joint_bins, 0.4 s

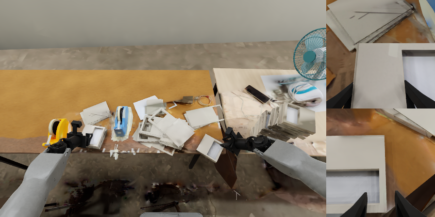R joints -18 -55 58 82 -33 -10 23, 500 -268 44, 37 54 -76, 82 -57 0, 35. L joints -7 40 -7 -75 31 20 14, 541 497 52, 70 -11 -71, -16 -99 0, 59. Torso joints -37. Base. Head 0 56. Camera 159 61 887, 56 0 -83, 0 -100 0

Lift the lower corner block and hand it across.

126 133 129 121 130 131 131 101 130 127 126 132 127 126 128 53 128 128 128 128 128 128
